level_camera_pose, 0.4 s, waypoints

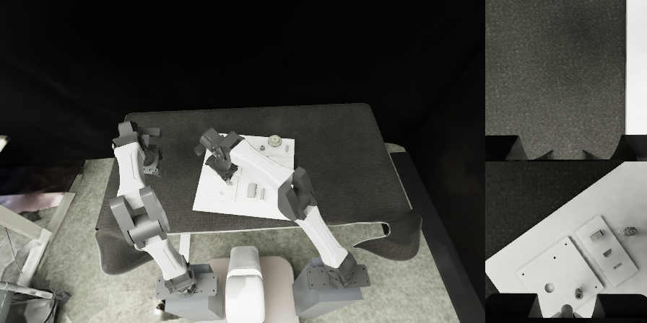R -80 906 510, -23 95 20, 67 1 74, 13. L -343 858 507, 4 93 37, 100 0 -9, 33. Camera 996, -2 84 55, 100 3 0
R480726378477595520567501574013 L414715377504593537600500491033

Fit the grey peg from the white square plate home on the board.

R474730375476595520565500576000 L414714377503593537600500490032
